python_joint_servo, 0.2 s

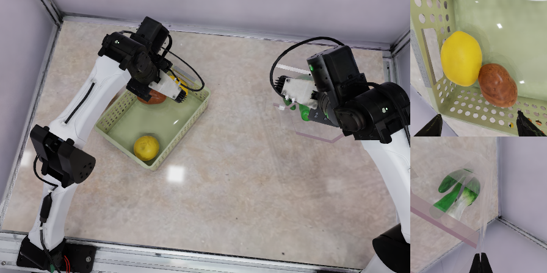R joints 33 113 134 -82 26 -53, 410 -218 297, 59 -13 -80, 79 -14 60, 1. L joints -24 141 145 -79 -3 94, 485 191 125, 25 -7 -97, -85 46 -25, 75. Camera 71 20 920, 32 2 -95, 10 -100 1
right.servo_j([0.582, 1.976, 2.331, -1.433, 0.450, -0.921])
right.gripper.move(0.001)
left.servo_j([-0.424, 2.460, 2.535, -1.383, -0.046, 1.643])
left.gripper.move(0.075)

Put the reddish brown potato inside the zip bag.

right.gripper.move(0.000)
left.servo_j([-0.417, 2.477, 2.532, -1.402, -0.096, 1.610])
